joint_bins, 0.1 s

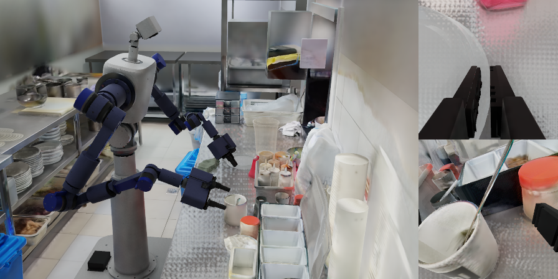R joints -112 80 119 -143 39 45 7, 454 -425 123, 94 1 -34, -10 -94 -31, 82. L joints 45 78 -20 -106 -4 77 -50, 468 106 30, 61 -28 -74, -43 -90 -1, 6. Camera 539 -1776 843, -10 93 -34, 99 10 0

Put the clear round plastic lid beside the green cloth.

128 128 128 128 128 128 128 254 128 128 129 129 128 126 128 0
